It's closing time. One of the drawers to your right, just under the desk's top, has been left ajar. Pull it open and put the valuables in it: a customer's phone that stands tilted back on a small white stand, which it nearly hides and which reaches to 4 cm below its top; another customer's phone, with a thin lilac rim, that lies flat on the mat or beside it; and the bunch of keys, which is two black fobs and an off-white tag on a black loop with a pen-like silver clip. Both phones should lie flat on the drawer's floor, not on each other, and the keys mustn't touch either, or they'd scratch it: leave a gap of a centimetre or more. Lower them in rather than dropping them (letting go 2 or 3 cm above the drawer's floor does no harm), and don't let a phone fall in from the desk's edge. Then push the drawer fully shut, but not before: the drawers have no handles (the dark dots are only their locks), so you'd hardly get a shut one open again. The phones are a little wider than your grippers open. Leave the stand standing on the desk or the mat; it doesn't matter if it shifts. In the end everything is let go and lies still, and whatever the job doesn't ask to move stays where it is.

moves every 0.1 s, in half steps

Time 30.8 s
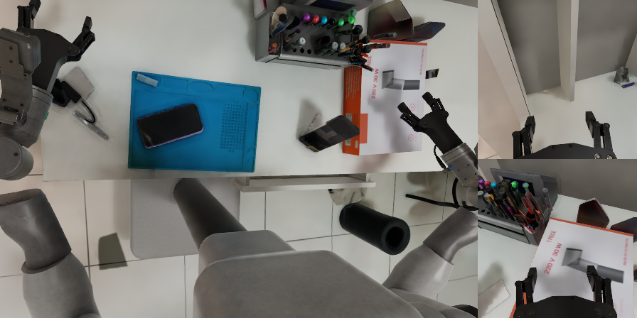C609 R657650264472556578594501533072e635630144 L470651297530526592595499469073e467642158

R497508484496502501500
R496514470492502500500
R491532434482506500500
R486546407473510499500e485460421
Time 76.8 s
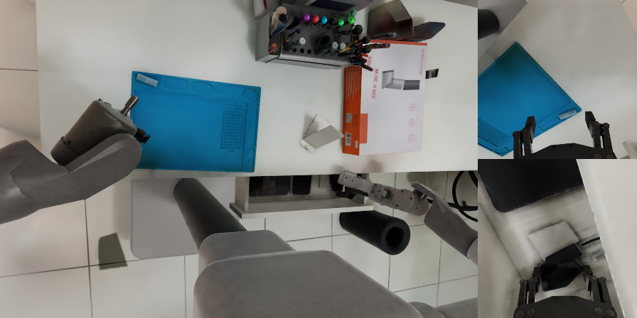C609 R655719200484599506537501593061e673577171 L491663250507599508423500564072e422569205

R502502508
R501500506
R499500504
R499500504
R499500504
R499500504
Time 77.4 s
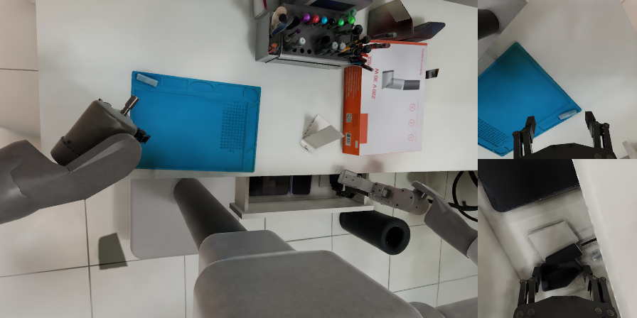C609 R656719200484598506536500593061e673577171 L491663250507599508423500564072e422569205

hold
hold
hold
hold
R500500500500500500514
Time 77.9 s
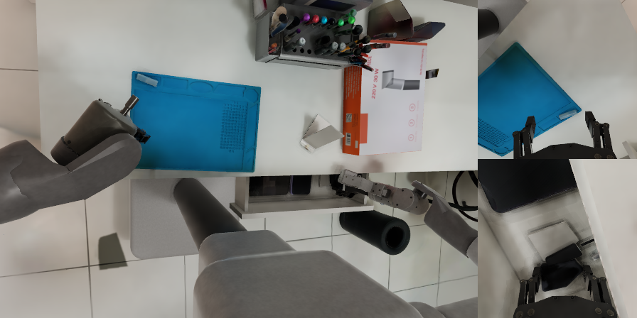C609 R656719200484598506536500593061e673577171 L491663250507599508423500564072e422569205

R500500500500500500513
R500500500500500500510
hold
hold
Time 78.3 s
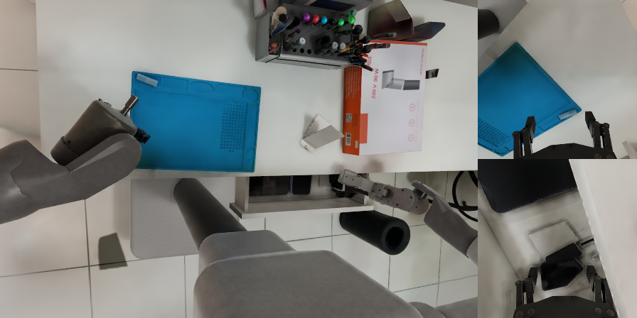C609 R656719200484598506536500593071e673577171 L491663250507599508423500564072e422569205

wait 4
R500490500
R500478500
R496480499500510500500
R489490496500520502500
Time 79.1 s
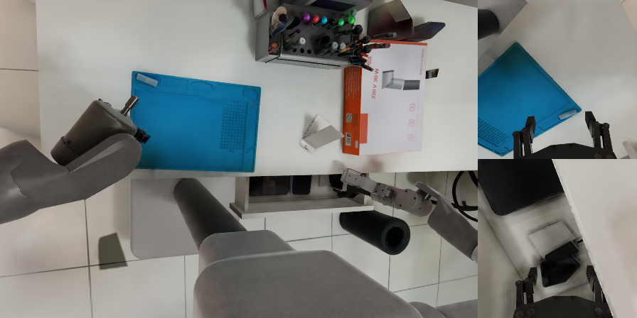C609 R655716201483598508542500591071e674575170 L491663250507599508423500564072e422569205

R487494494500522502500
R488494488500524500500
R488494490502524500500
R486496489504522499500
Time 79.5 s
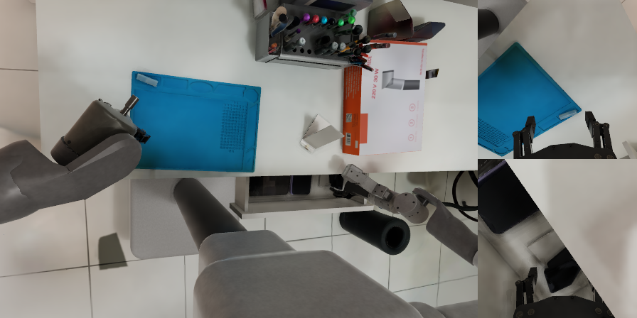C609 R652715202485598514557497582071e674573170 L491663250507599508423500564072e422569205

R486496491506524497500
R482496489504524497500
R474494491502522498500
R468494492502524498500
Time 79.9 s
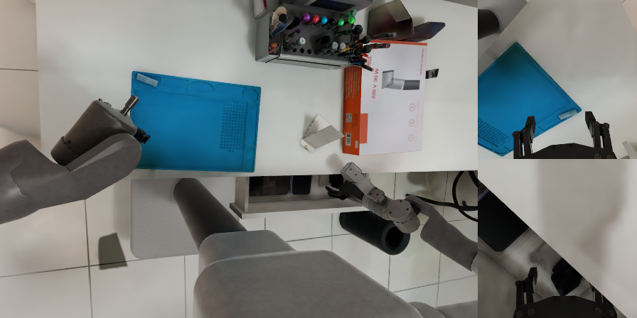C609 R649714202491598520572493570071e674572170 L491663250507599508423500564072e422569205

R462490493498524502500
R458488492495522507500
R464476493496524509500
R472466491496524511500
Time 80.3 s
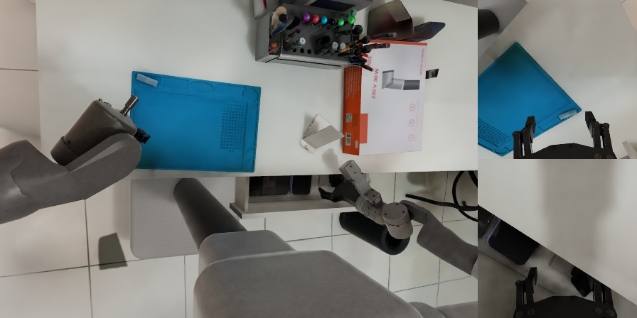C609 R641710200489598519583499555071e673571169 L491663250507599508423500564072e422569205

R484462493496524513500
R494460491497526515500
R510466490494530511500
R518472488491532506500
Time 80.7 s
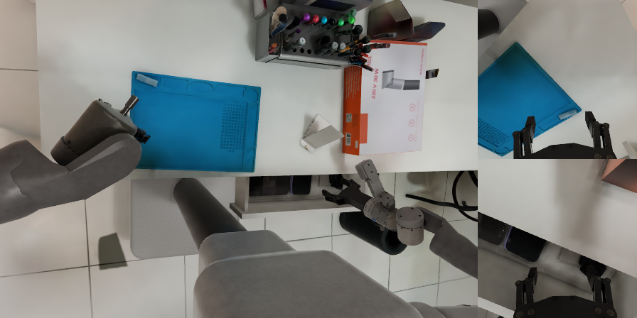C609 R640704199484597518592508538071e673564168 L491663250507599508423500564072e422569205

R516474489491534506500
R513476481489534506500
R507460474497534507500
R500444467505532507500
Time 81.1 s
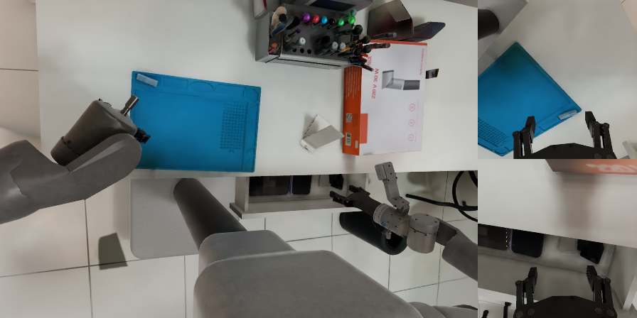C609 R643697197484597519598514513071e671556166 L491663250507599508423500564072e422569205

R498450458509522504500e483440507
R497460454513514502500e487456515
R497474442509510502500
R498484437507510503500
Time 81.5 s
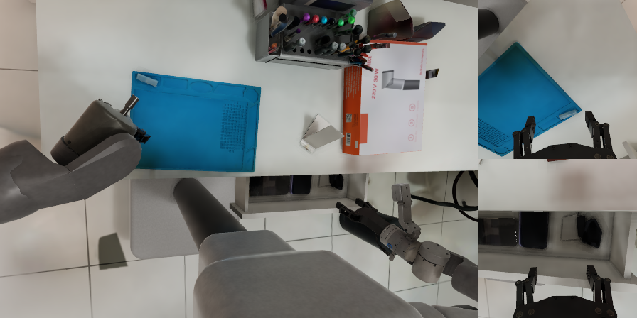C609 R643688188485594532599516501071e669548167 L491663250507599508423500564072e422569205

R497496433509508502500
R498506427508508500500
R496530429507508503500
R494546438505506505500
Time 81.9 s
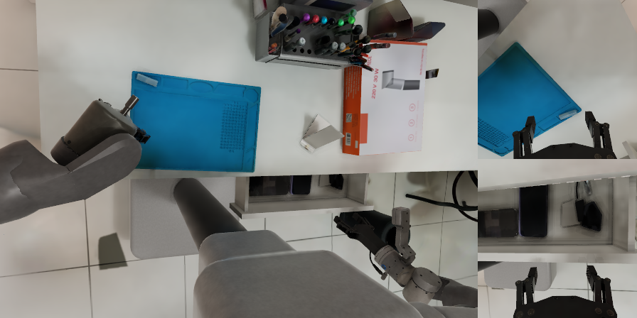C609 R643690178485591540598517497071e671554168 L491663250507599508423500564072e422569205

R496558460503502506500
R498562478501502506500
R498538490
R497512494
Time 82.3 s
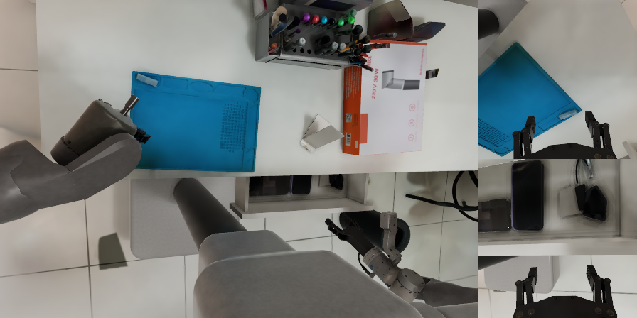C609 R642700173483589542598521495071e673568168 L491663250507599508423500564072e422569205

hold
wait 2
R499502504
R500504510
R499508529
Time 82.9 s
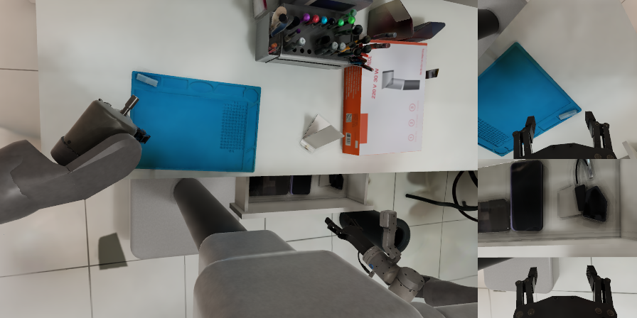C609 R642701174483590541598521495071e673568168 L491663250507599508423500564072e422569205

R501512545
R501508569
R502502585
R506496613506500501500
